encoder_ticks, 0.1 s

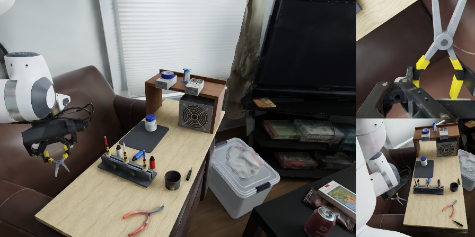R joints -5 23 18 -152 -27 177 -18, 385 152 269, 4 8 -100, -83 55 1, 70. Camera 45 -392 744, 81 29 -52, 36 -93 4
1989,2311,2255,314,1738,4063,1840,70

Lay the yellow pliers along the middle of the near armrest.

2070,2288,2207,252,1682,4127,1823,69
